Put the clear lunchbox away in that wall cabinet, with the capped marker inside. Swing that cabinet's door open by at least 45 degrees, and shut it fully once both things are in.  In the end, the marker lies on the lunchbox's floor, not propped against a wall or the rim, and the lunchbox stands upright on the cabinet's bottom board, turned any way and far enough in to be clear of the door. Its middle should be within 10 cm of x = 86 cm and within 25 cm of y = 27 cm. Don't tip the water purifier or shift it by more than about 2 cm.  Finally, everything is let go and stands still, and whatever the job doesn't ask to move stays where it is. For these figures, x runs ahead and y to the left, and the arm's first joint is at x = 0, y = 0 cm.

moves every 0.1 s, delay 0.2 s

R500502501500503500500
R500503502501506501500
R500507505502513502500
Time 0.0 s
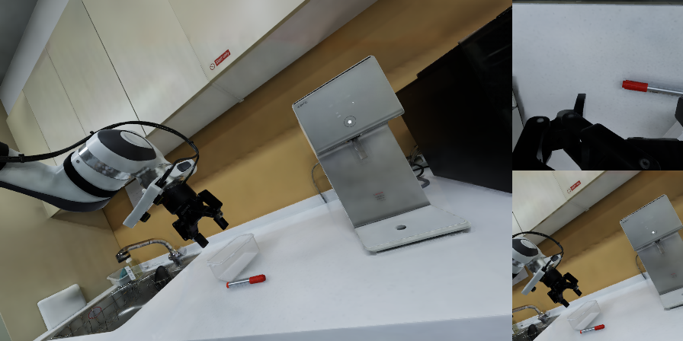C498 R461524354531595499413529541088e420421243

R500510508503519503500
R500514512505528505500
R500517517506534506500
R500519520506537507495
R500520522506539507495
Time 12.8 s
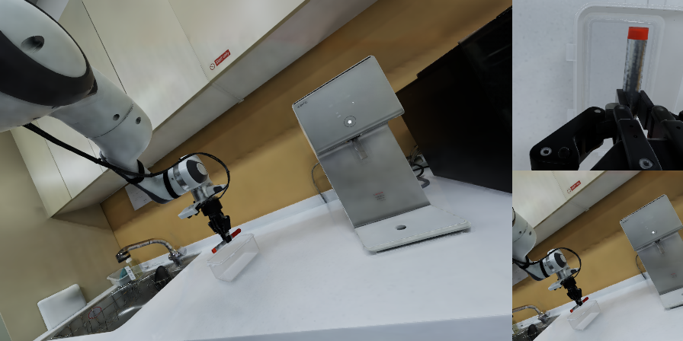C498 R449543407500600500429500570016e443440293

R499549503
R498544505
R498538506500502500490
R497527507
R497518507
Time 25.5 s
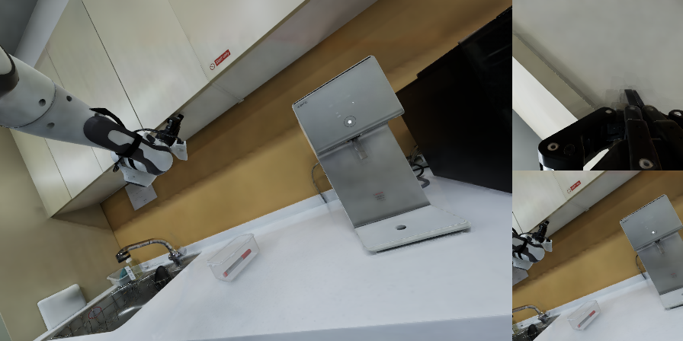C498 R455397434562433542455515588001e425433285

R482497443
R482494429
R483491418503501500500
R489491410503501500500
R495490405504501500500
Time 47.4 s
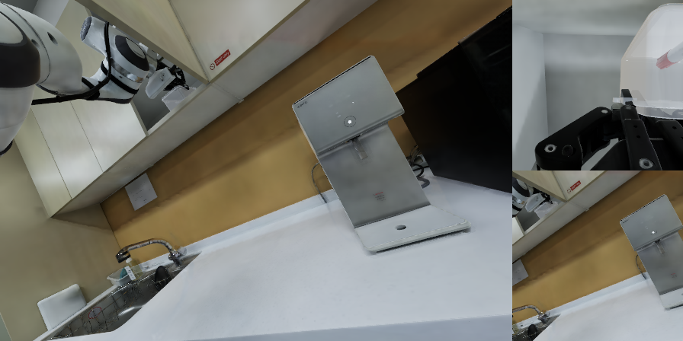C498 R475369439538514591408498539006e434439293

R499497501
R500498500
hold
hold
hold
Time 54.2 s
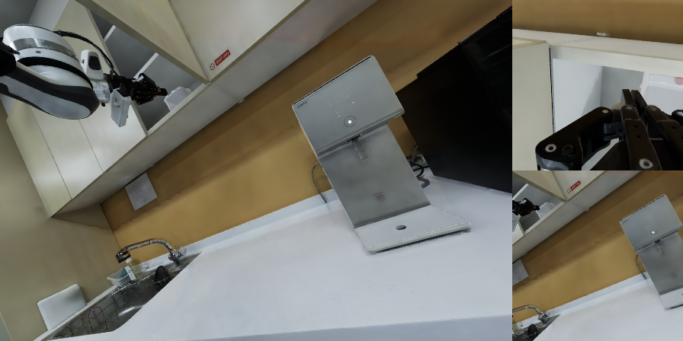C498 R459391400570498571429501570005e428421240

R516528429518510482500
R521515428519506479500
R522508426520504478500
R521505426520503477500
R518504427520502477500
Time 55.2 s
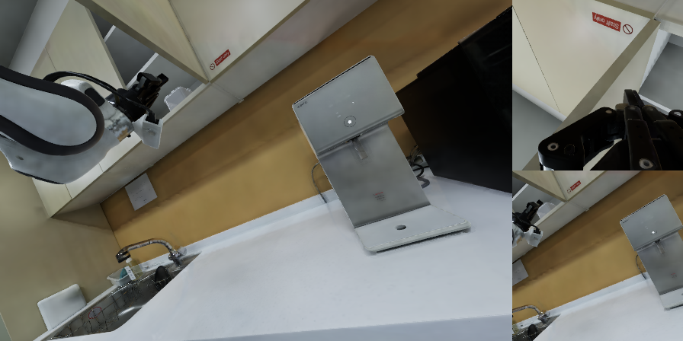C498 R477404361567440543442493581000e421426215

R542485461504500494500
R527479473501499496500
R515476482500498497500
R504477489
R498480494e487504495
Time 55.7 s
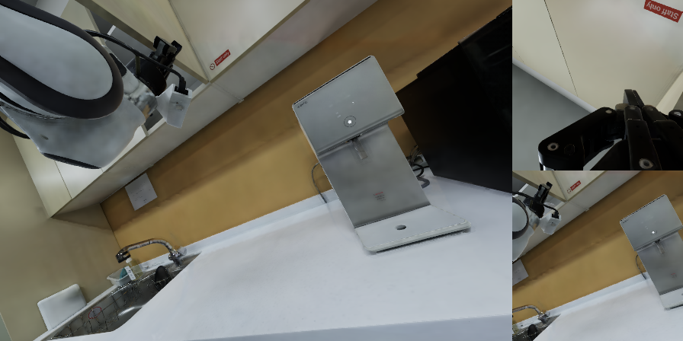C498 R495399349564434539443492582000e419428210

R496489496e487503497
R495495497
R493498498
R493500498
R493500498
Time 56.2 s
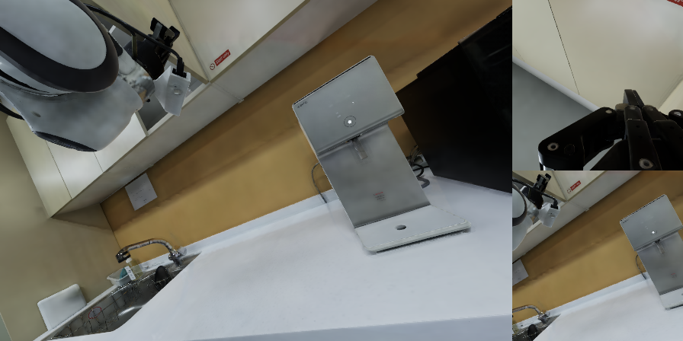C498 R496394348564433539442492581000e418429209

R494500497
R495500497
R497501497
R498502497
R499503498
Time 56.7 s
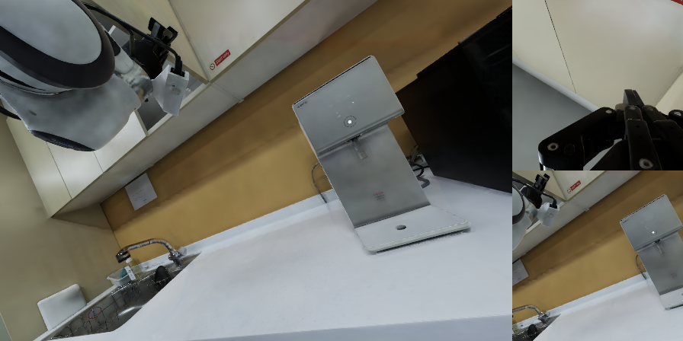C498 R494393348562433540441494581000e416429209

R500503499
hold
hold
hold
hold
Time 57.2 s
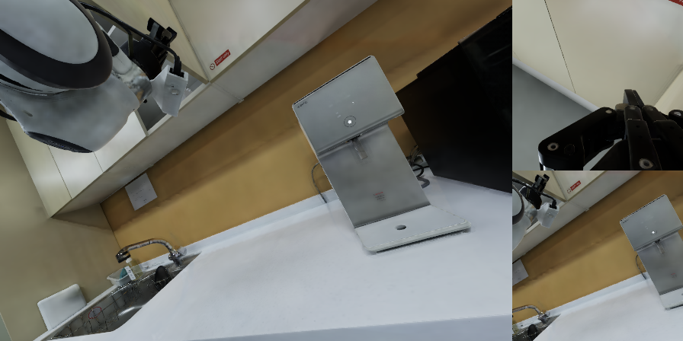C498 R494394348562433540441494580000e416430208

hold
R494499502
R489498504
R474498509
R463498513
R450498520
R441499526500503502500
R431497538
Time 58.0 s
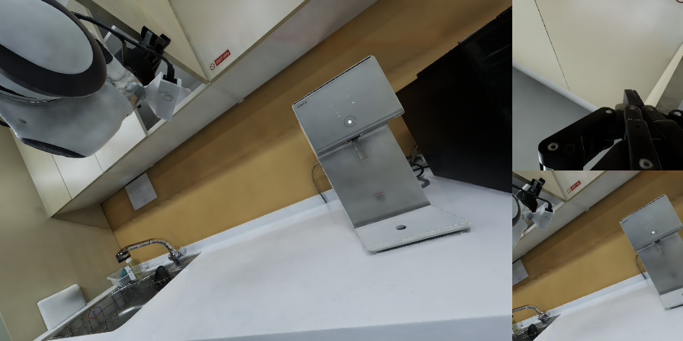C498 R487394350561433542439494579000e415429209

R427496547
R432494557
R440494564
R451494572500503501500
R460496577499504502500
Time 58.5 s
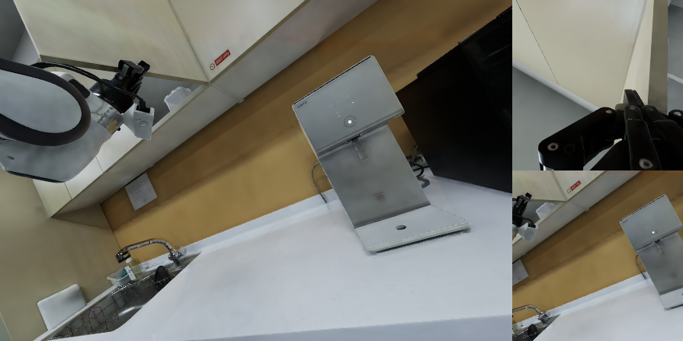C498 R462394363560432542439494579000e415427217

R469497583499504503500
R474497587499504503500
R482497589499504503500
R488497589499504503500
R494497583499504503500
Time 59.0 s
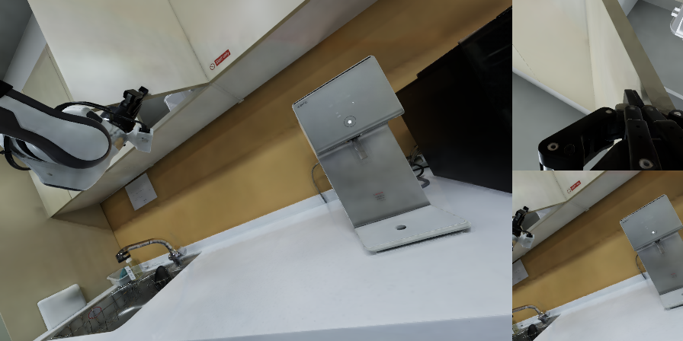C498 R450392384559431541439494579000e418422237

R498497577499504502500
R501498566499504501500
R503498556499504501500
R503498545499504501500
R502498538499503501500
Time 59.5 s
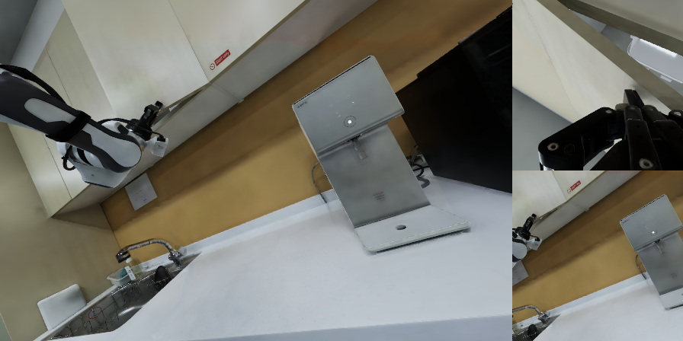C498 R449392408561432541439493579000e423423261

R501499532499503501500
R500499528498503500500
R499500523498503500500
R498500520498503500500
R496501516498502500500
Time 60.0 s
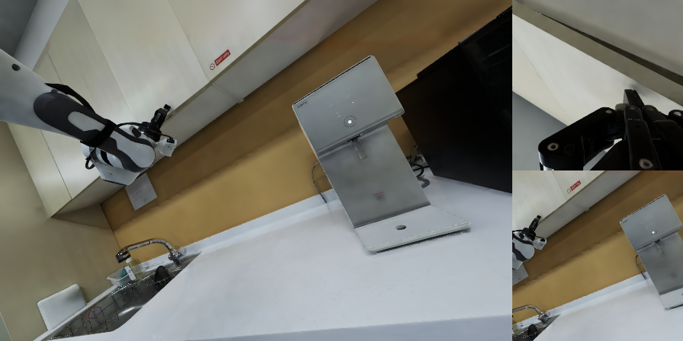C498 R452391418562432540440492579000e426427272

R495501513498502500500
R495501511497502500500
R495501510497502500500
R495501509497502500500
R495502510497502500500
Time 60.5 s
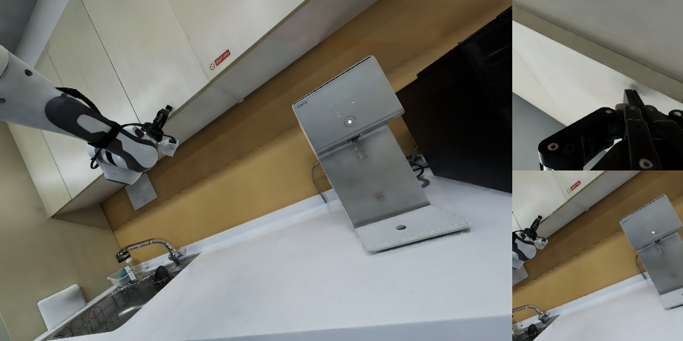C498 R452391420562432540440492579000e426427274

R496502509
R498502507
R500503506
R501503506
R502504506
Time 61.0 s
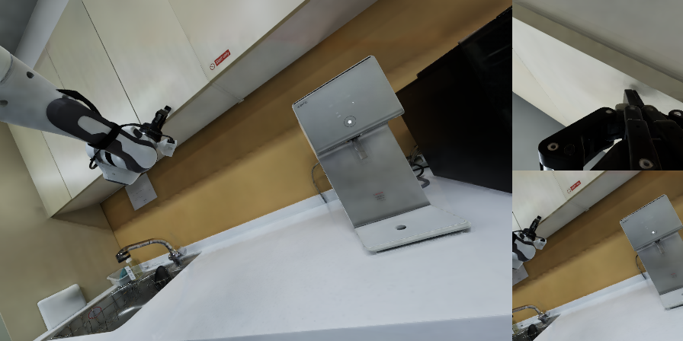C498 R450390421562432540441493580000e426428275

R499505499
R497507493
R492513480499500501514
R488518466499501501512
R486527457500501501540
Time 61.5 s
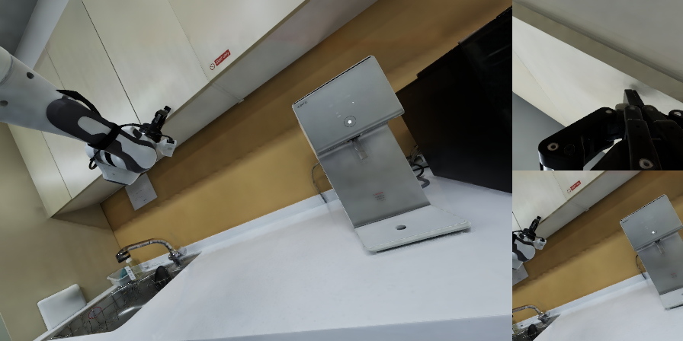C498 R449391421561432540441494580003e425427274

R487533449501501501531
R488536447501501501540
R491538448502500501540
R494532453502500501540
R497525459502500501540
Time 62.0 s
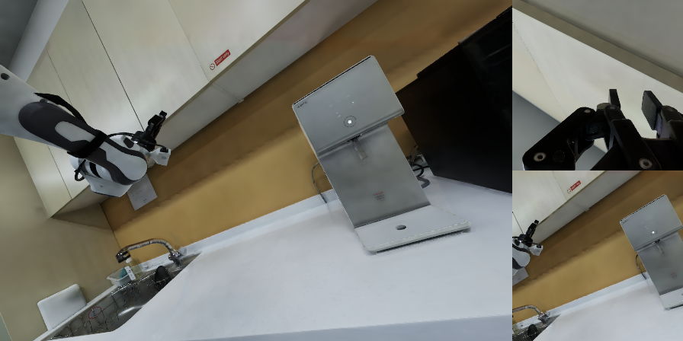C498 R444401413562433542441496581039e424425268

R500515466503501501540
R502508471503501501532
R503504475503501501523
R503502478503501501514
R503502479503501501505
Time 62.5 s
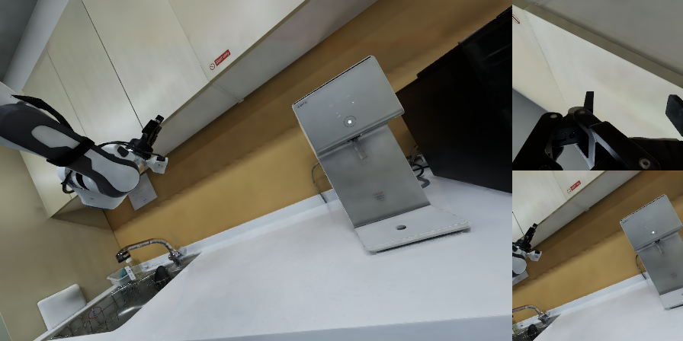C498 R442407408561433542441496580078e422424264

R503502479503501501500
R502503482
R501503487
R501502493
R501501498
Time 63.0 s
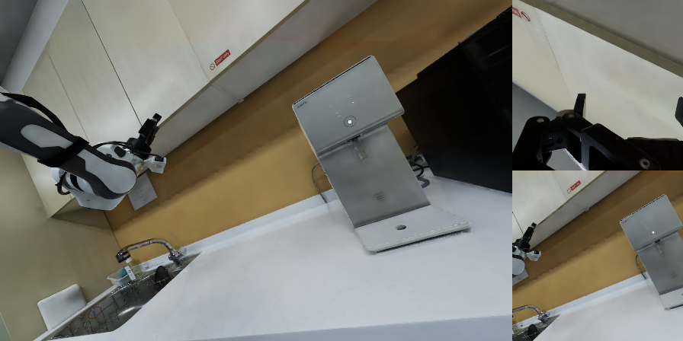C498 R443407403562433540442494581088e422424261

hold
R501500503
R501500503
R501500504
R500500504
R500500504
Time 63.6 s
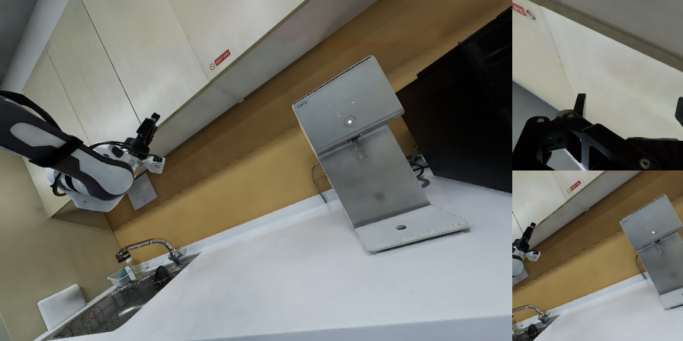C498 R443408401562433540442494581088e422423260

R500500504
R500500504
R500500504
R500500504
R499499503
R499499503
R499499502
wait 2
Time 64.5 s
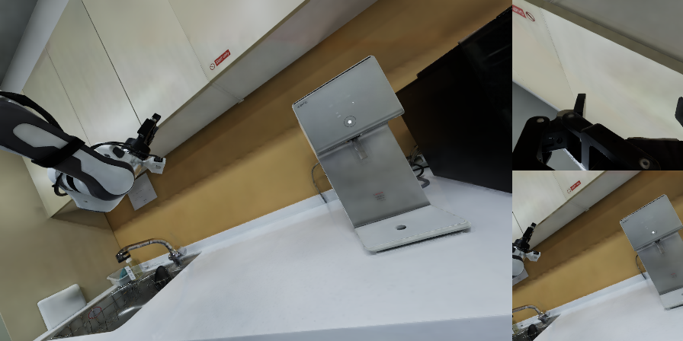C498 R443408402562433540442494581088e422423260

hold
hold
hold
hold
hold
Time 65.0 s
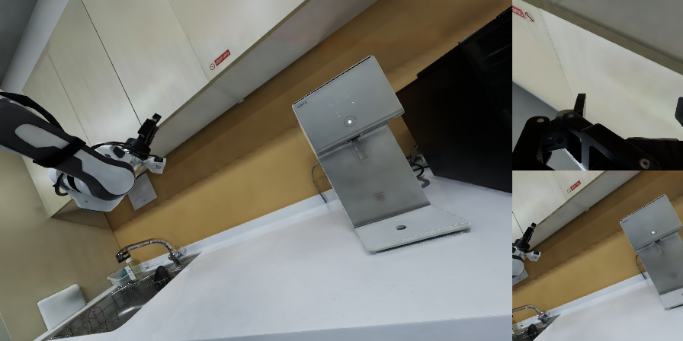C498 R443408403563433540441493581088e422423261

hold
hold
hold
hold
hold
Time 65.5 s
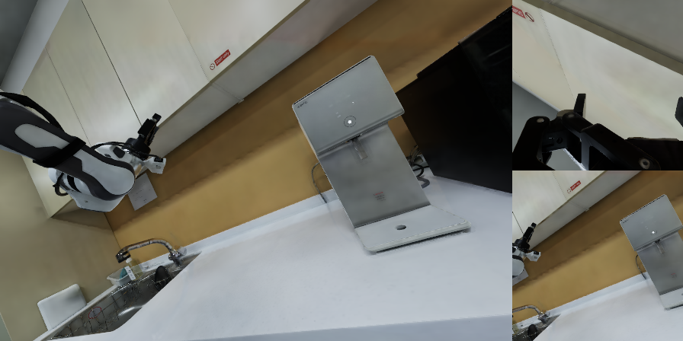C498 R443408403563433540441493581088e422423261

hold
hold
hold
hold
hold
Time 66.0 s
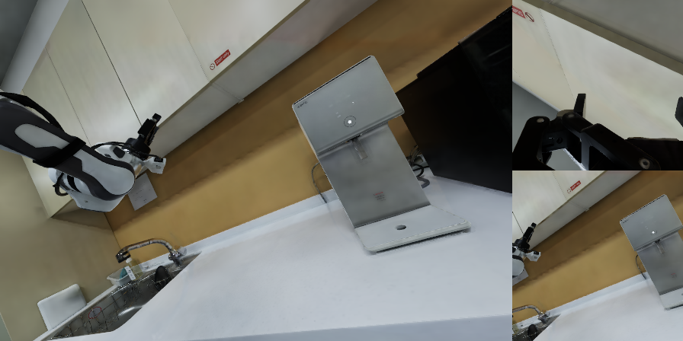C498 R443408403563433540441493581088e422423261

done
